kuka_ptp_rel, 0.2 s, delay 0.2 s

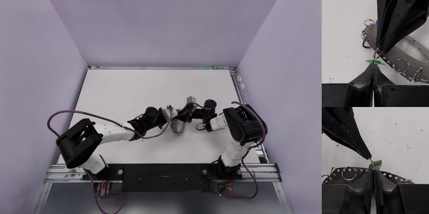R joints 13 104 29 65 -70 -4, 286 -77 99, 12 99 -6, 99 -12 -10, 2. L joints -51 92 41 27 2 15, 277 -34 106, 55 -73 -41, -84 -49 -24, 2. Camera -110 11 854, 52 -1 -86, -1 -100 0

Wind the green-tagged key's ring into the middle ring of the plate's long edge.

R: PTP_REL {A1 -0.01, A2 -0.18, A3 0.08, A4 -0.27, A5 -0.04, A6 0.08}
R: GRIP(0.0)
L: PTP_REL {A1 0.02, A2 0.03, A3 -0.13, A4 0.22, A5 0.19, A6 0.19}
L: GRIP(0.0)
